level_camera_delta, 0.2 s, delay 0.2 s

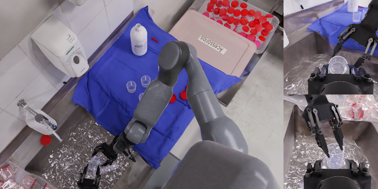R -213 1202 109, -63 70 -33, -70 -33 63, 61. L -225 1184 88, 8 50 86, 99 3 -11, 47. Camera 1498, 0 94 35, 100 0 0

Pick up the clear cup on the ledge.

R493505496500500500499 L500500500500500500497
